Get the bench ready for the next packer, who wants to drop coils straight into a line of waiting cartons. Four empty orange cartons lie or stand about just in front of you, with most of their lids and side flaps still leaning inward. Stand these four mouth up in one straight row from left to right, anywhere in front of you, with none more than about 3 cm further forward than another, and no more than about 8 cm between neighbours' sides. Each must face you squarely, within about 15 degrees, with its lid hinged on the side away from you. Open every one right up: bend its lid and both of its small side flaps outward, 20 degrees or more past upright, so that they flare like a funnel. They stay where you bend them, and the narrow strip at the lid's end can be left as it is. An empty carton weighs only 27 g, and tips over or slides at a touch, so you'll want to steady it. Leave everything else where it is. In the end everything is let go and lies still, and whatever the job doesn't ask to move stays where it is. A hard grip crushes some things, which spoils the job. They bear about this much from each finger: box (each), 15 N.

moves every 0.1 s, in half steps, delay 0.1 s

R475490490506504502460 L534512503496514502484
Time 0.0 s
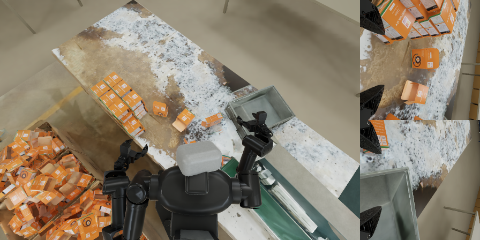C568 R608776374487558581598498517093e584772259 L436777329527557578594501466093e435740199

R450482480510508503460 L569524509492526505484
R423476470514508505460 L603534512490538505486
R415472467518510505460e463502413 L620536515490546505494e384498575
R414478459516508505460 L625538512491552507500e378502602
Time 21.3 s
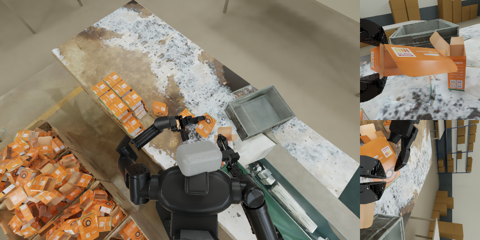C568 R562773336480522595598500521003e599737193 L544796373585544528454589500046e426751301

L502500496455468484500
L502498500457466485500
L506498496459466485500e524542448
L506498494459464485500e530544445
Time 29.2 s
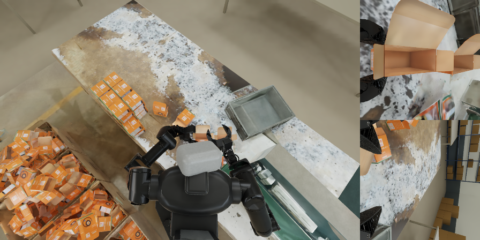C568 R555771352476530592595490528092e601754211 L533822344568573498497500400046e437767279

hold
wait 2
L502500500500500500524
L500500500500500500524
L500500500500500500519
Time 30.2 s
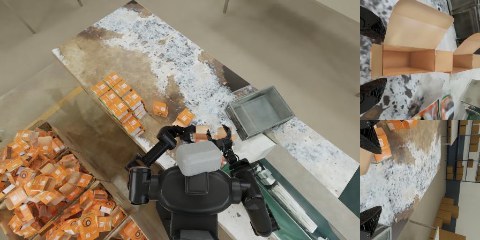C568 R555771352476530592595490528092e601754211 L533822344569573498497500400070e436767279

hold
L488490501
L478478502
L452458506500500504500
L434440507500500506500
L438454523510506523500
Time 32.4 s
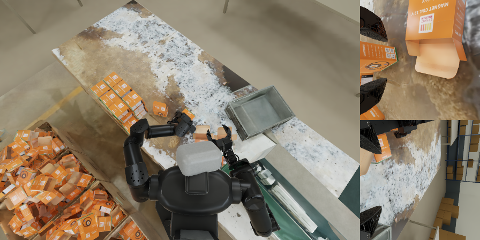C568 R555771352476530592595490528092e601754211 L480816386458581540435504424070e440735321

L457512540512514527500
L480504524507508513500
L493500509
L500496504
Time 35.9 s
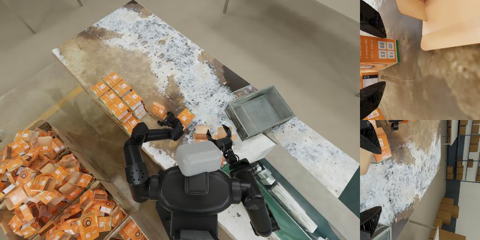C568 R555771352476530592595490528092e601754211 L462829392450570550429500430082e438739318

L490498499500496500462
L490498499500496500468
L494498498500498498486
L496500498
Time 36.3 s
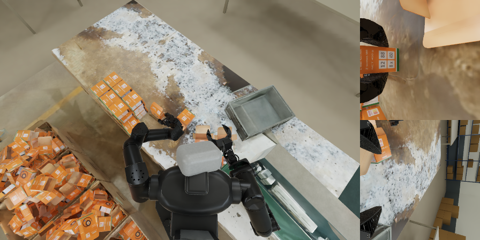C568 R555771352476530592595490528092e601754211 L461829392449570550430500429047e438739317

hold
hold
hold
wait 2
R500500500500500500460 L506476498
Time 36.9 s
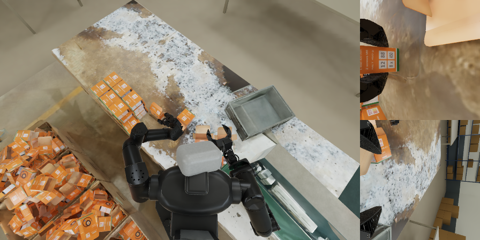C568 R555771352476530592595490528092e601754211 L460829392450571550430500428047e437738317

R500500500500500500460 L508452493500502500500
R500500500500500500460 L516442501500522502500
R500500500500500500460 L518450499498540504500
R500500500500500500460 L519460492499550508500
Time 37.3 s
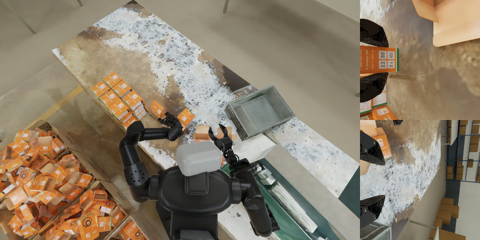C568 R555771352476530592595490528051e601754211 L463821391454571554423499436047e431734318

R500500500500500500460 L521464492501556508500
R500500500500500500473 L529464490503556508500
R500500500500500500488 L529462488503554510500
L539460485505556512500
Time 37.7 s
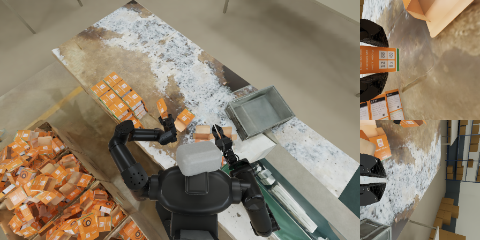C568 R555771352476530592595490528006e601754211 L469814389476569568404495471047e419724316

L539456485507556511500e454464482
L549454480509554513500e463468483
Re510498505 L553450480513552513500
Re512498505 L568448475515554515500
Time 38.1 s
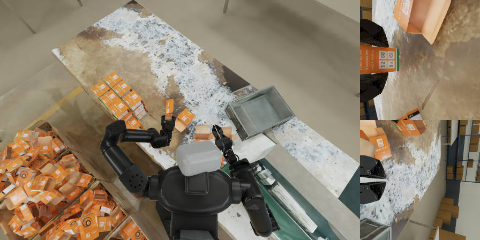C568 R555771352476530592595490528004e601754211 L480806385500563577402487511047e411717314

L568450471516552519500
R493492491506496500500 L582448467516552519500
R486482479510490501500 L590446467518550519500
R479486464512484501500 L603444462520550519500e522476522
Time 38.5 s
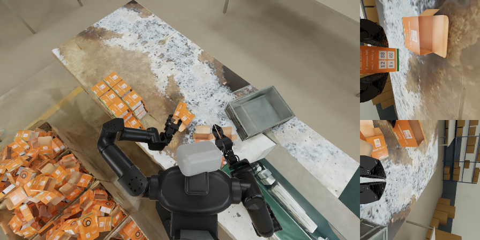C568 R555769352475527593595489529004e603753211 L493797379520557580412474541047e410710315

R481482459514484501500 L607444459522552520500e530476526
R478486456514484501500 L613442461522552518500
R479484458514484501500 L617442461524550518500
R485492467510486501500 L596456468519540515500
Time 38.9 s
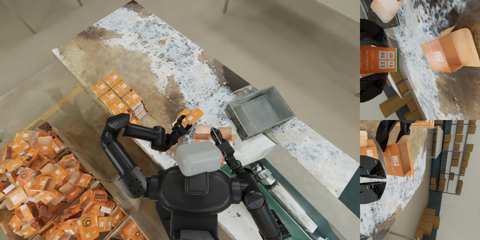C568 R549762343462514592591486540004e607744204 L517785370544550575441453565047e417704320

R490494475508490501500 L572468474513532511500
R497500488 L535482489509516507500e515494509
R500506496 L514490499504504502500e502504502
hold
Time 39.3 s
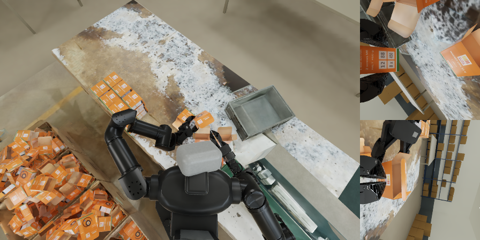C568 R547761339457509590588484544004e609740202 L529780366554547570456444571047e423700324

hold
hold
hold
hold
hold
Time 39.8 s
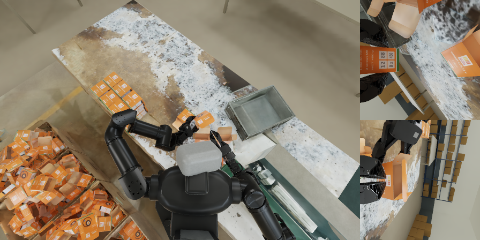C568 R547761339457509590588484544004e609741203 L529780366554547570456444571047e423700324

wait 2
R489498513500498500500
R478498528500496498500
R467492543
R460488547502496500500
R462478547
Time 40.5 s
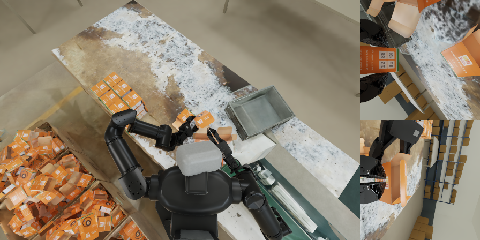C568 R543762345455511589587484546004e609747209 L529780366554547570456444571047e423700324

R467474543502498500500
R471468538
R473464534
R476464530
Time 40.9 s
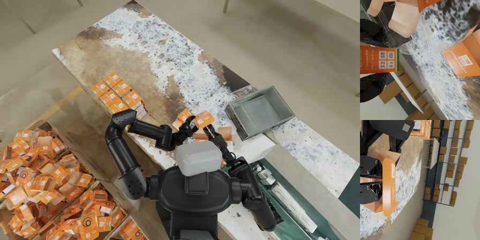C568 R536759353454512588587483547004e607755219 L529780366554547570456444571047e423700324

R478462530
R482468524
R485472517
R498500506
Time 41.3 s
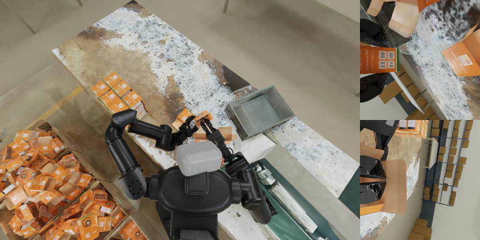C568 R533755358454511588587483547004e604760226 L529780366553547570456444570047e423700324

R510520497
R512528495
R506514498
hold
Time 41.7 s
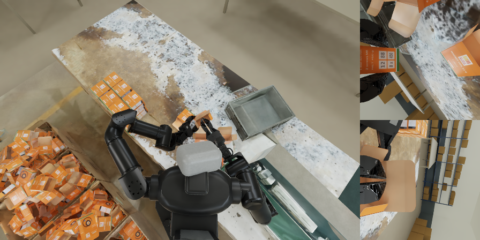C568 R533757358454510588587483547004e604760225 L529780366553547570456444570047e423700324

hold
R502504502500500500540
R506510502500500500540
R510508503498500500540
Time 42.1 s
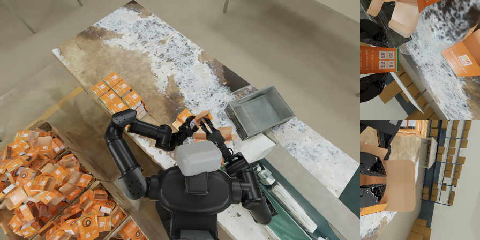C568 R534757358454510588587483547021e604760225 L529780366553547570456444570047e423700324

R510502503498500500540
R508496505500500500540
R504496506500500500539
R503500508500500500526
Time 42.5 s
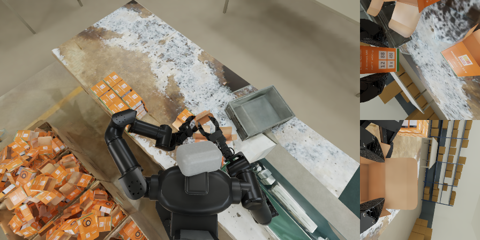C568 R535757359454511588587484547066e605760224 L529780366553547570456444570047e423700324

R501504510502500500514
R500504506500500500505
hold
R517488463
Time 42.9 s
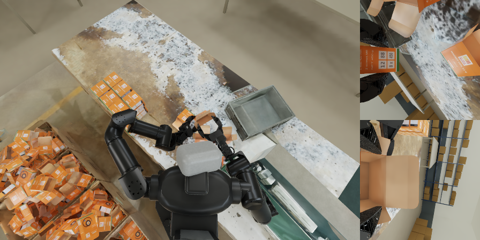C568 R536758360454511588587483547092e605759224 L529780366553547570456444570047e423700324

R538476425
R543482414
R540488425
R523496458
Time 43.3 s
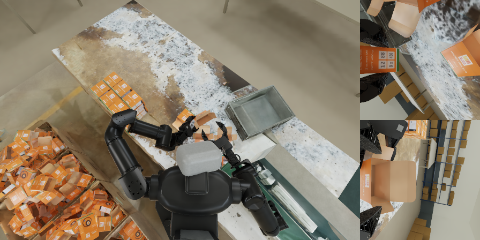C568 R542753347454510588587483547092e609749212 L529780366553547570456444570047e423700324

R509504485
hold
hold
hold
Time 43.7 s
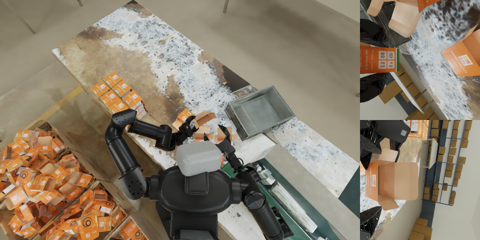C568 R544754343454511588587484547092e610744206 L529780366553547570456444570047e422700324

hold
R498498500500500500460 L471520494490506499500
R498498500500500500460 L443540490482514497500
R500500500502500500460 L407558493474514498500
R500500502500500500460 L395566492468516499500
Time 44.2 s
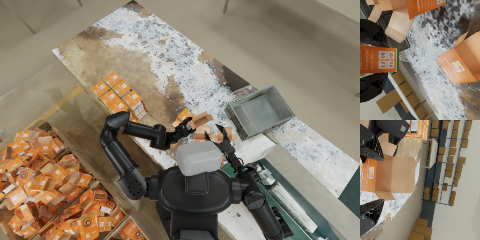C568 R544753343454510588587483547063e610744206 L523785363560552560462452579047e415700319

R500504500498500500460 L389568489468516497500
R500496500502500500460 L388568483468514497500e430518427
R500498500502500500473 L401574468466516497500e451526442
R500504500500500500488 L414576455466520497500
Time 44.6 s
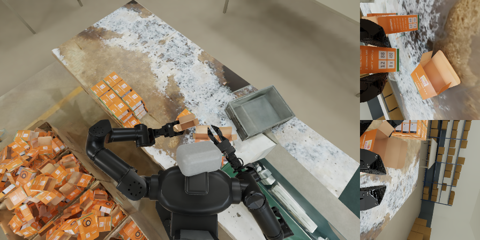C568 R544753343454510588587483547013e610744207 L503798358569562536474475593047e400702306

L440590451468530501500
L458604451472536504500
Re510496505 L481598465480532506500
Re512496505 L490588477486526505500
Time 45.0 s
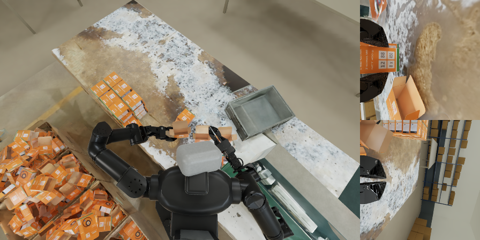C568 R544753343454510588587483547004e610744207 L493816348574567506496496600047e401708306

L503562490494514502500
L510546499e521538508
L508528499e510528501
L504518500
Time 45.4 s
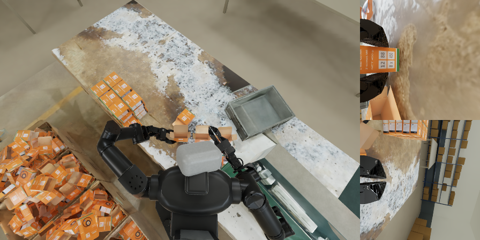C568 R544753343454510588586483547004e611744207 L493827346573568497505500600047e408716311

L502508500
L504502498
hold
hold
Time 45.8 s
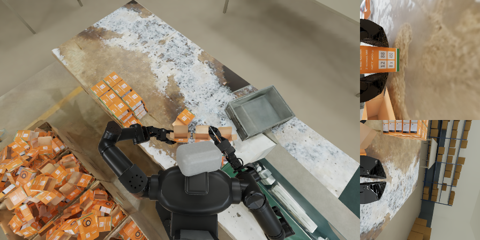C568 R544753343454510588587483547004e611744207 L493829346573568497505500600047e408717311

hold
hold
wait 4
L500500500500500500524
L500500500500500500524
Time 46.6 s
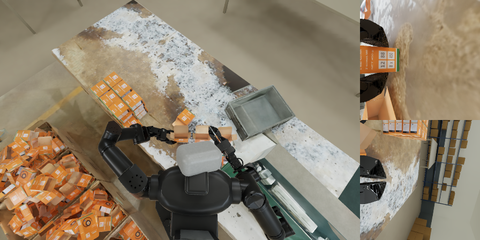C568 R544753343454510588587483547004e612744207 L493829346573568496505500600047e409717311

L500500500500500500519
L500500500500500500507
hold
hold
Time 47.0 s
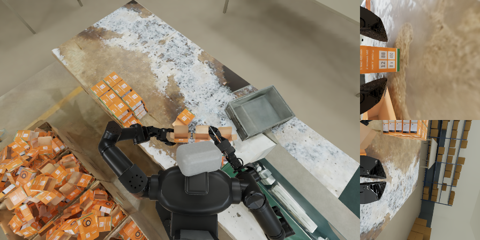C568 R544753343454510588587483547004e612744207 L493829346573568496505500600070e408717311

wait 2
L488490501
L476478502
L453464514500488502500
L438456523500476504500
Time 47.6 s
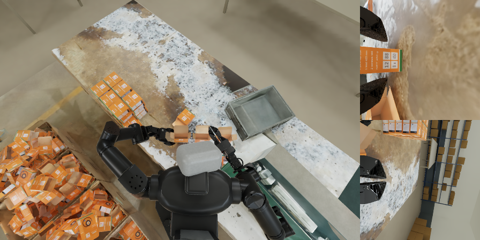C568 R544753343454510588587483547004e612744207 L491826346573568497504500600070e406715309

L445468542500456504500
L463486559500444504500
L474494576496442504500
L478492598496442504500
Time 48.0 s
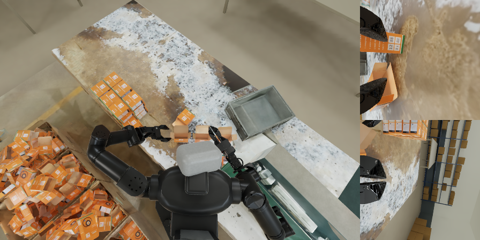C568 R544753343454510588587483547004e612744207 L481822356568571520471500596070e399710303

L507480614498444504500e515508517
L535474614498444504500e533512534
L555470582500456502500
L552476548498470502500
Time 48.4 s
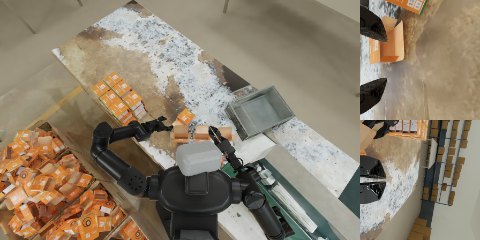C568 R544753343454510588587483547004e612744207 L481819376552574543437500577070e401711306

L527490516498486500500
L512494503
L496504498
L496502500
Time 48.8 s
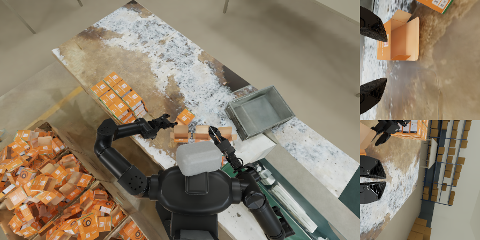C568 R544753343454510588587483547004e612744207 L488816382546574549427500569070e406712310

L496502500
L496502500
L496502500
L496502500
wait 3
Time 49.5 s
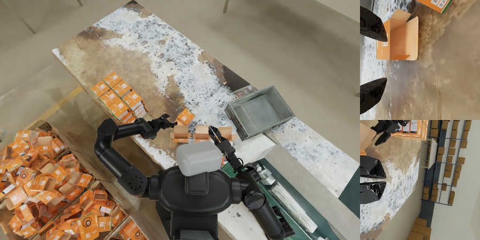C568 R544753343454510588587483547004e612744207 L487816382546574549427500568070e406712310

L513518515500500502472
L526538530500500502472
L536542529500500500478
L530538524500500500492
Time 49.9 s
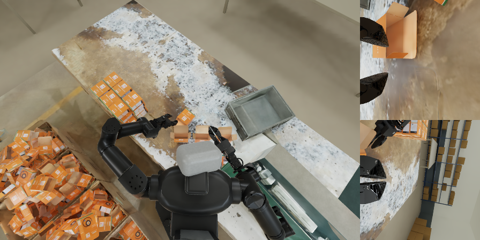C568 R544753343454510588587483547004e612744207 L489820385545574549427499568050e409714313

L528538522
L528536524
L524528518
L519520515
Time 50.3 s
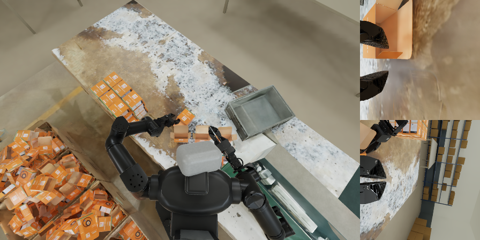C568 R544753343454510588587483547004e612744207 L494829391545574550427499568043e418720317

L513510509
L510502503
L506498500
L506498500
